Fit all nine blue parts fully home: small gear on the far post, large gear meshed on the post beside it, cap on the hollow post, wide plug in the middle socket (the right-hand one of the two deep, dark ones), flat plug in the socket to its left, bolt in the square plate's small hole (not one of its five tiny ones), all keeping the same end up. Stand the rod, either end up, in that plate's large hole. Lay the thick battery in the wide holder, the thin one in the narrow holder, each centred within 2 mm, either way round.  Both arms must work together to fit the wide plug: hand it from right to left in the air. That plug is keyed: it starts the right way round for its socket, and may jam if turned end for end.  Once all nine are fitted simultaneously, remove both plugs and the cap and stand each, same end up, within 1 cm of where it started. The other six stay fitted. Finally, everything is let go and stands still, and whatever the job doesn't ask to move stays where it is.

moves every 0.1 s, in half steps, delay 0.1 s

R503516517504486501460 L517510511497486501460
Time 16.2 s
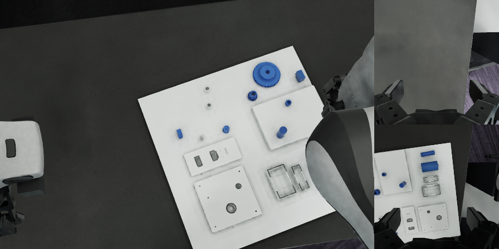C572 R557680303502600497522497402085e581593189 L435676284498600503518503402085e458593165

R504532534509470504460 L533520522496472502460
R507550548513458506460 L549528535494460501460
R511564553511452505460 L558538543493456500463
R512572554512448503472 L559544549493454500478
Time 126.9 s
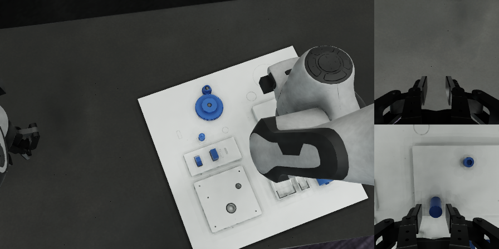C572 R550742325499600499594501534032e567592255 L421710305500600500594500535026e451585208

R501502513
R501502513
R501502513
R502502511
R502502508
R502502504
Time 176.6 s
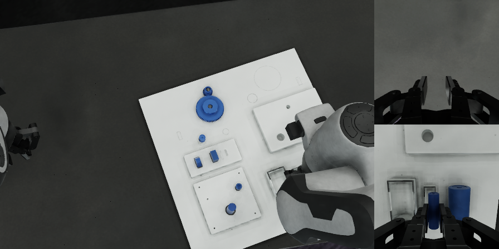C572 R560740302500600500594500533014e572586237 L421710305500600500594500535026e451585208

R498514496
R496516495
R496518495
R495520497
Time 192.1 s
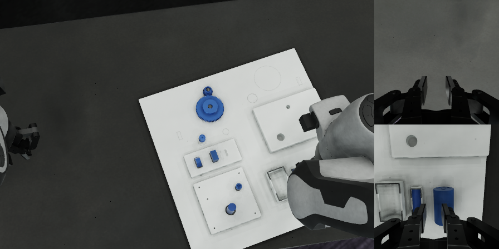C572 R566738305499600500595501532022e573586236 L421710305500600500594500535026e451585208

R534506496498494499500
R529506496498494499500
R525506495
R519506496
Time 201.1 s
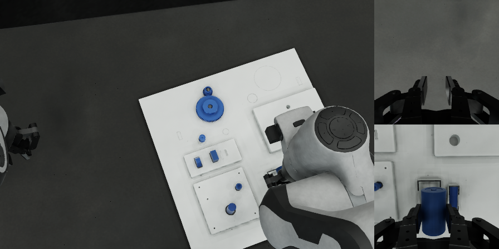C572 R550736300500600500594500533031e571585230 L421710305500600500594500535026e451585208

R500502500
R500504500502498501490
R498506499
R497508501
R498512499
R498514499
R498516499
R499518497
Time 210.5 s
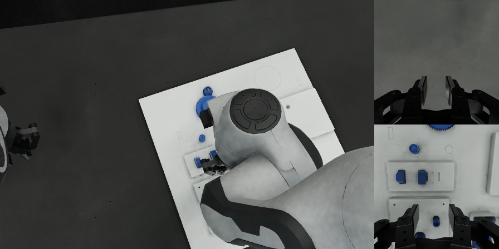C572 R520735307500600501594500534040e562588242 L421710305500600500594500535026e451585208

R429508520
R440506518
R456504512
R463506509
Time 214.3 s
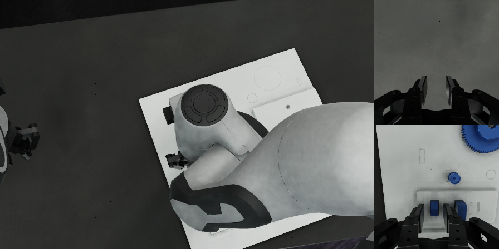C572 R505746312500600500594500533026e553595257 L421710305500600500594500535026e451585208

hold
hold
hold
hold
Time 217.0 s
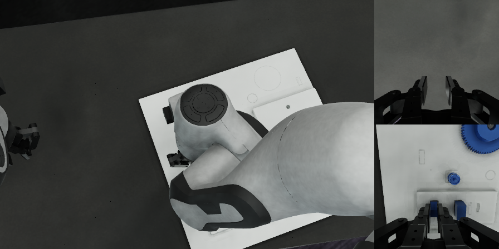C572 R505745312500600500594500534009e553595257 L421710305500600500594500535026e451585208

R499462502
R499462502
R491454513
R486450522
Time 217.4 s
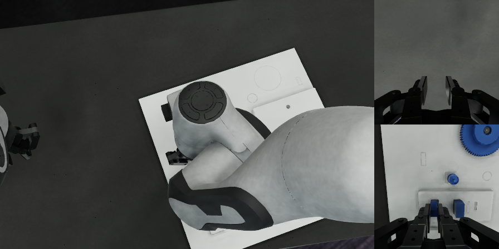C572 R504742313500600501594500534009e554594255 L421710305500600500594500535026e451585208

R473460544
R462474561
R457488568
R462502557
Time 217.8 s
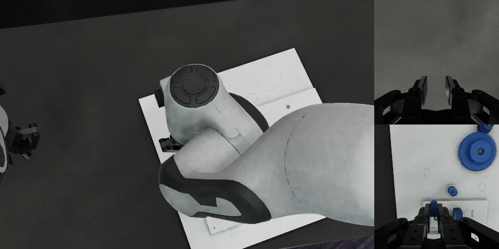C572 R501736319500600503594499533009e554593254 L421710305500600500594500535026e451585208

R469526547493498500491
R477540538493498500491
R482544531494498498491
R488538526494498498491
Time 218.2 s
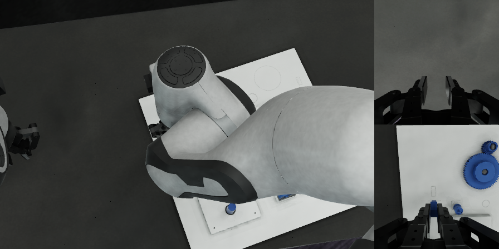C572 R496737325499600502595500532009e552596258 L421710305500600500594500535026e451585208

R494532520
R498526513
R501522510
R501520510
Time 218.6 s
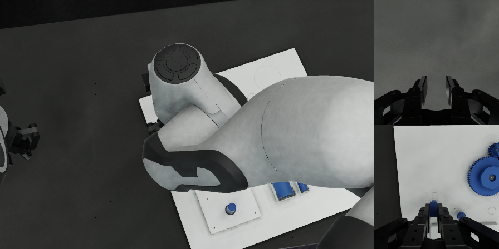C572 R495741326500600500595500532009e550599262 L421710305500600500594500535026e451585208

R499518512
R497518512
R497518512
R497518512
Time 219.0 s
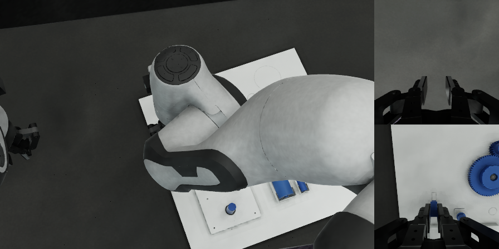C572 R496743326500600500595500532009e550599263 L421710305500600500594500535026e451585208

R497516512
R497516512
R497514512
R497514512
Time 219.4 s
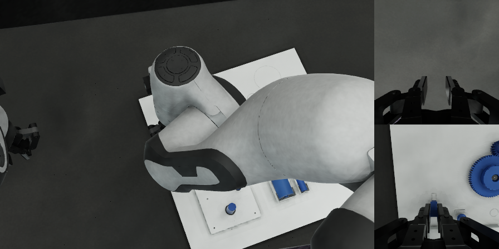C572 R496744326500600500595500532009e550600264 L421710305500600500594500535026e451585208

R497514512
R497514512
R497512512
R495512511
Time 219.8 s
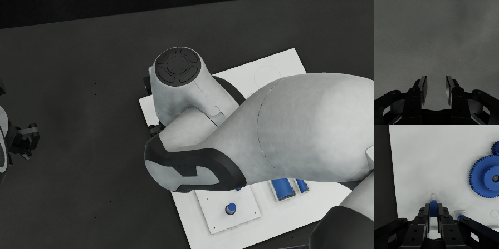C572 R496744326500600500595500532009e549600264 L421710305500600500594500535026e451585208

R495510511
R495510511
R496508509
R497508508
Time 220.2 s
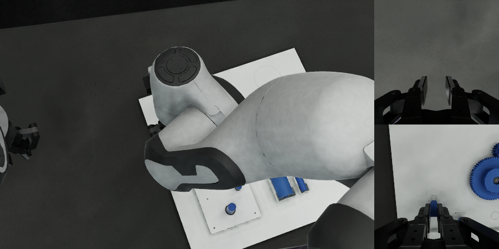C572 R495745327500600500594500533009e549601265 L421710305500600500594500535026e451585208

R499504504
hold
hold
hold
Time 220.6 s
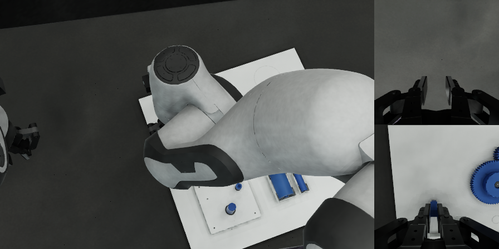C572 R495746328500600500594500533009e549601266 L421710305500600500594500535026e451585208

hold
R501498498500498500521
R501498498500498500521
R501498498500498500521
R501498498500498500511
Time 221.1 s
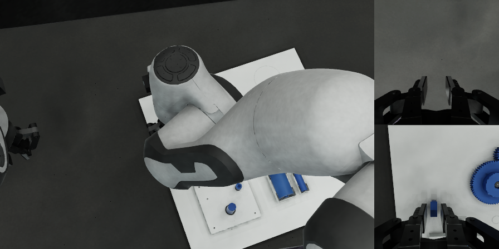C572 R495746328500600500594500533025e549601266 L421710305500600500594500535026e451585208

hold
hold
hold
hold
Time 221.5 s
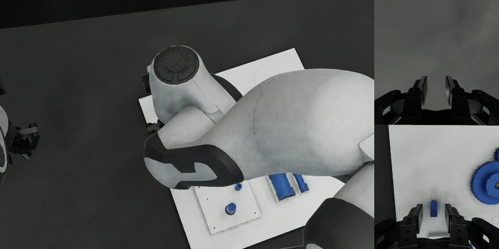C572 R495746328500600500594500534030e549601266 L421710305500600500594500535026e451585208

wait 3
R501488498
R501476498
R501466498
R501456498
R520442492
R540432483
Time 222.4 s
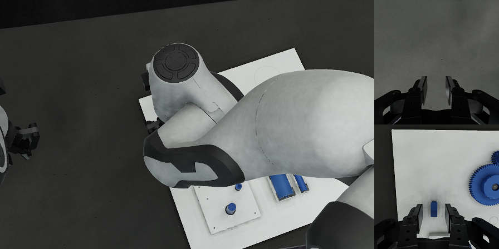C572 R495743329500600501594500534030e550600264 L421710305500600500594500535026e451585208

R563446474
R575464466
R578482463
R554504466
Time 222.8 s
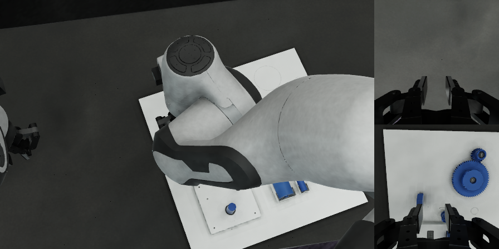C572 R504737328501600501594499535030e554596260 L421710305500600500594500535026e451585208

R528516473
R508518481
R499520487
R496520492
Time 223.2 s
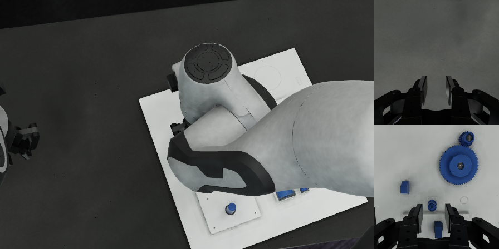C572 R508739325501600500594499535030e555595259 L421710305500600500594500535026e451585208

R496524495
R496524495
R498524496
R498524496
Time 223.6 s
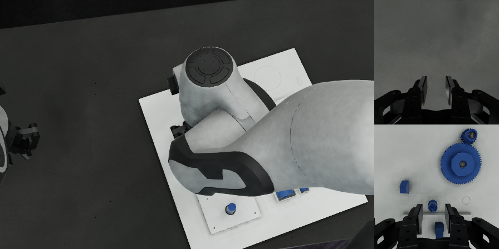C572 R507741325501600500594499535030e555596260 L421710305500600500594500535026e451585208

R498522499
R498522499
R498518499
R500514500
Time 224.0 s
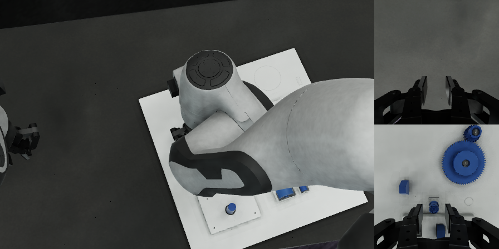C572 R507743324500600500594500535030e554597261 L421710305500600500594500535026e451585208

R499512502
R499510502
R499508502
R499508502
R499508502
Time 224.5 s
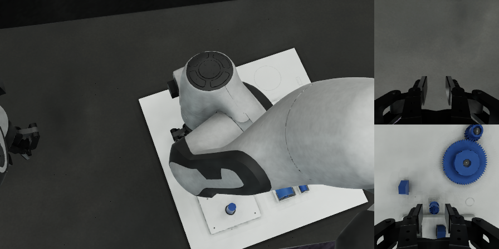C572 R507744324500600500594500535030e554597262 L421710305500600500594500535026e451585208

R499506502
R499504502
hold
hold
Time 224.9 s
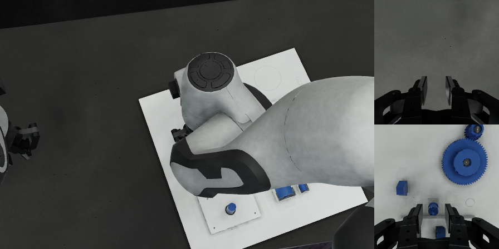C572 R508745324500600500594500534030e554597262 L421710305500600500594500535026e451585208

R496498502
R497498501
hold
hold
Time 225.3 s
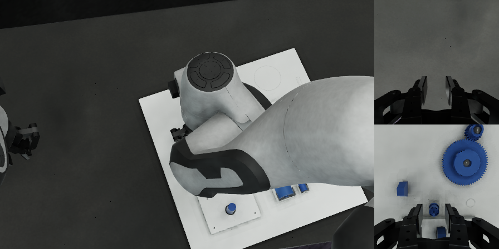C572 R507745324500600500594500534030e554598263 L421710305500600500594500535026e451585208

hold
hold
hold
R502498501500500500470
R502498501500500500470
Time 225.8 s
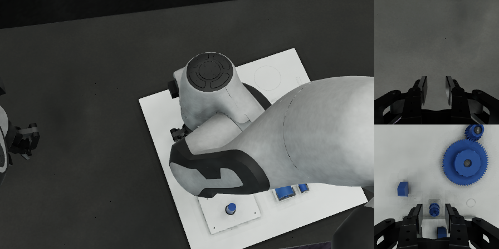C572 R507745325500600500594500534027e554598262 L421710305500600500594500535026e451585208

R500498500500500500473
R500500500500500500487
R500500500500500500488
R500500500500500500488
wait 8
R500494500
R500490500
R499484502
R499480502
R499476502
R499470502
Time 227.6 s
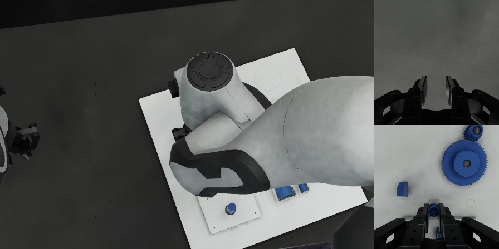C572 R507745325500600500594500534012e554597262 L421710305500600500594500535026e451585208

R500466500
R500462500
R505452503
R509446504
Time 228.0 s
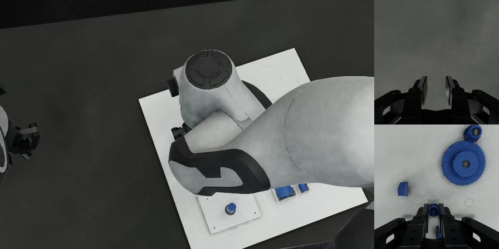C572 R507744325500600500594500534012e554597262 L421710305500600500594500535026e451585208

R537456513
R564472516
R578488516
R569496508
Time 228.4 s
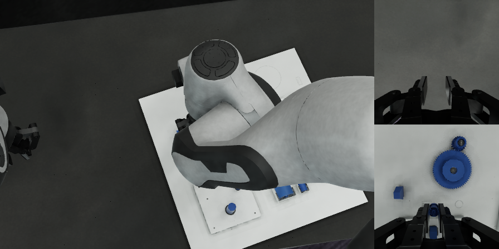C572 R512739330501600502594499533012e556595260 L421710305500600500594500535026e451585208

R553508499
R536516493
R524522492
R517522492
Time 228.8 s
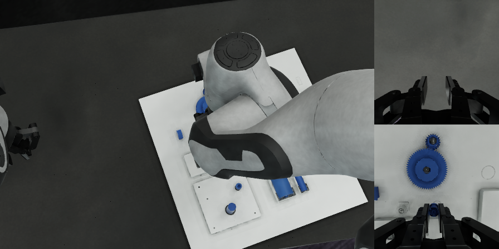C572 R519741331502600501595498532012e558596261 L421710305500600500594500535026e451585208

R512524493
R510524492
R507522493
R509520494
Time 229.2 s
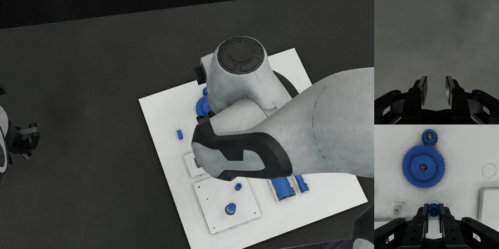C572 R520743330501600500595499532012e558596263 L421710305500600500594500535026e451585208

R508516496
R508514496
R507512497
R507512497
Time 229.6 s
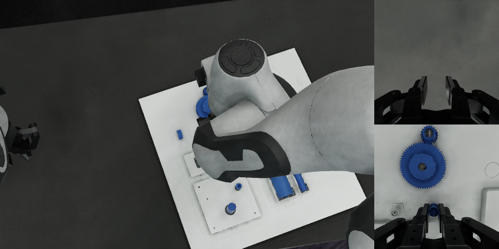C572 R520745330501600500595499532012e558597264 L421710305500600500594500535026e451585208

R507510497
R507510497
R507510497
R507510497
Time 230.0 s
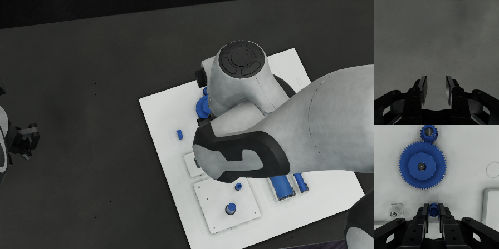C572 R520746330501600500595499532012e558598265 L421710305500600500594500535026e451585208

R507510497
R507508497
R507508497
R506506499
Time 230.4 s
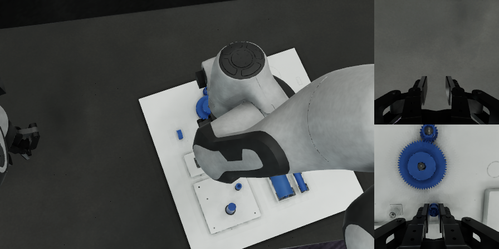C572 R520747330501600500595500531012e557598265 L421710305500600500594500535026e451585208

R506504499
R507504497
R505502496
R504502498
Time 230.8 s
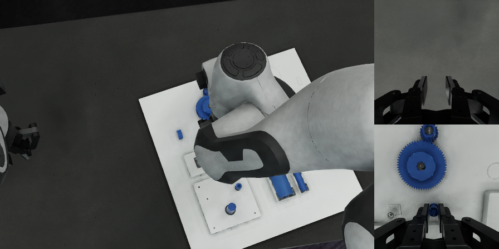C572 R520748330500600500594500533012e557598265 L421710305500600500594500535026e451585208

hold
hold
hold
hold
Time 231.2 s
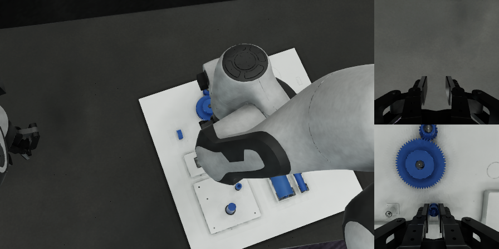C572 R521748330500600500594500534012e558598265 L421710305500600500594500535026e451585208

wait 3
R497498498500502500518
R497498498500502500518
R497498498500502500518
R497498498500502500508
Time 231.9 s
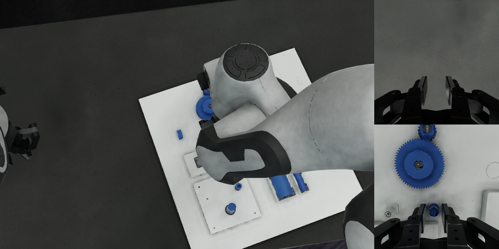C572 R521748330500600500594500534026e558598265 L421710305500600500594500535026e451585208

hold
hold
hold
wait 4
R500488500
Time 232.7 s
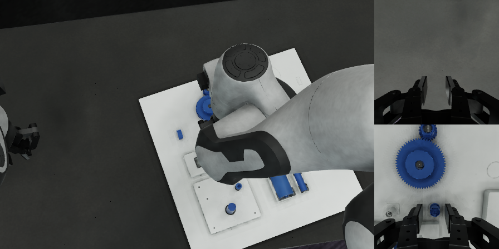C572 R521748330500600500594500533030e558598265 L421710305500600500594500535026e451585208

R500478500
R502468501
R503460499
R504454498
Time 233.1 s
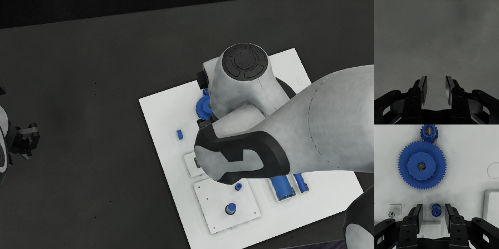C572 R520747330499600501595500533030e558598265 L421710305500600500594500535026e451585208

R508450496
R497450469
R487450443
R487458436
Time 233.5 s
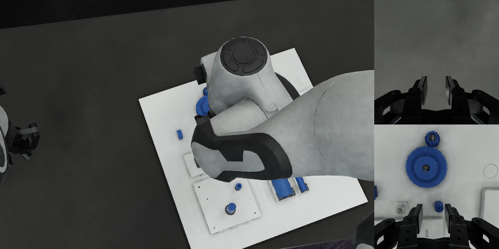C572 R519742330499600501595501532030e558595261 L421710305500600500594500535026e451585208

R483472424
R484484427
R486492431
R492494451
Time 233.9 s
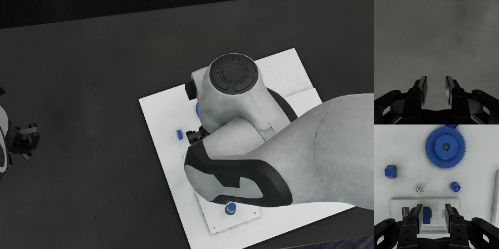C572 R514739318500600500594500533030e559592254 L421710305500600500594500535026e451585208

R499506473
R504514491
R508516498
R506520502
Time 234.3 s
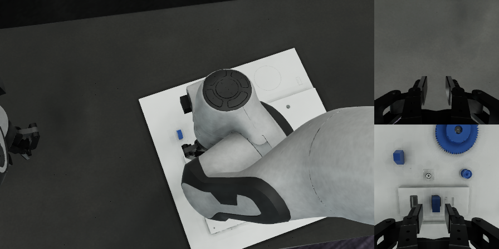C572 R513740315500600500594500533030e558592253 L421710305500600500594500535026e451585208

R507524504
R506528506
R504530508
R504530508
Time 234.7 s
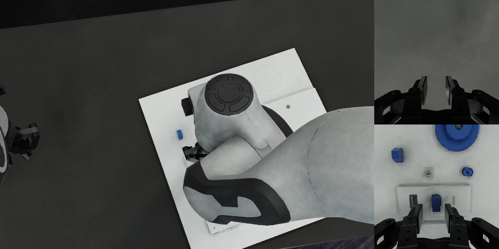C572 R513742314499600500595501532030e558592254 L421710305500600500594500535026e451585208

R504528508
R503526509
R503520509
R505516511
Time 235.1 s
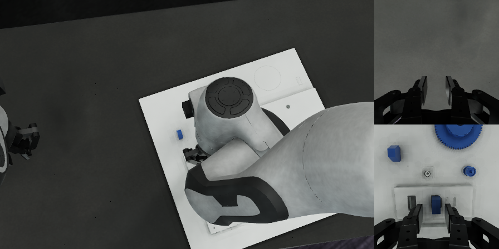C572 R513744314499600500595501532030e557593256 L421710305500600500594500535026e451585208

R504512512
R504510512
R502510511
R502510511
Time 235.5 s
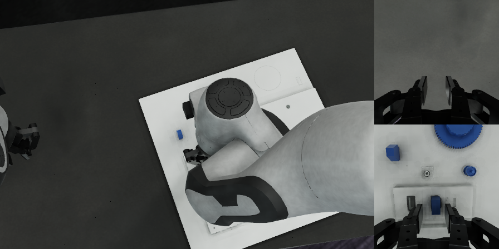C572 R514745314499600500595501532030e557594256 L421710305500600500594500535026e451585208

R501510510
R499508509
R497504508
R497502505
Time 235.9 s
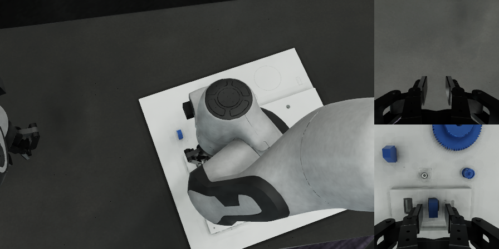C572 R514746315500600500594500533030e556594257 L421710305500600500594500535026e451585208

hold
hold
hold
hold
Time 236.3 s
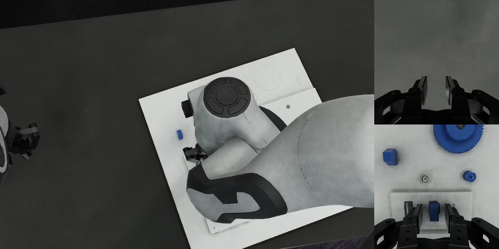C572 R513746315500600500594500533030e556595258 L421710305500600500594500535026e451585208

R503498499
R503498499
R503498499
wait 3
R501498498500500500470
R501498498500500500470
R501498498500500500473
R501498498500500500488
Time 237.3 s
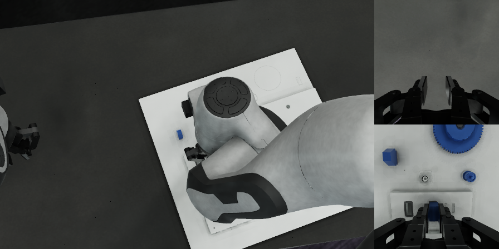C572 R513746315500600500594500533012e556595258 L421710305500600500594500535026e451585208

R501498498500500500489
R501498498500500500489
R501498498500500500489
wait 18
R500494500
R499490502
R499486502
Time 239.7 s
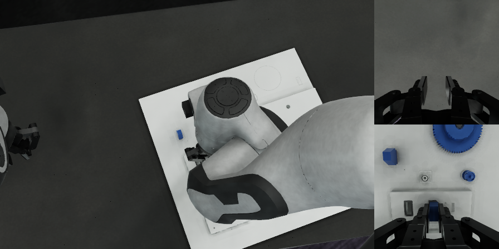C572 R514746315500600501594500533011e556594258 L421710305500600500594500535026e451585208

R500482500
R500480500
R500480500
R500480500
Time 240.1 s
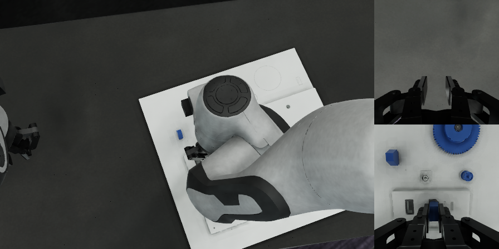C572 R514744315500600501594499533011e557593256 L421710305500600500594500535026e451585208

R501480498
R499482497
R499482497
R514474512
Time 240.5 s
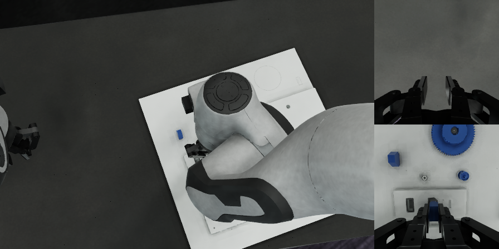C572 R514741316501600501595499532011e558592254 L421710305500600500594500535026e451585208

R530466527
R551472546
R564480559
R570492568
